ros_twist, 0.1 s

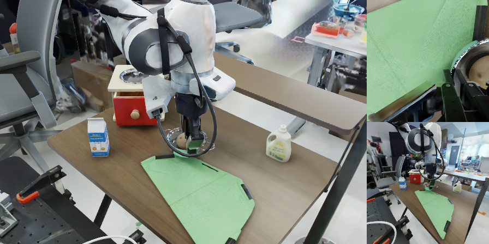R 599 -24 53, -1 -1 -100, 57 82 -2, 9. Camera 132 -454 568, 59 58 -57, 70 -72 0

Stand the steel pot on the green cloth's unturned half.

twist: {linear: {x: -0.093, y: -0.050, z: -0.010}, angular: {x: 0.00, y: 0.00, z: 0.00}}
gripper: {position: 0.000}
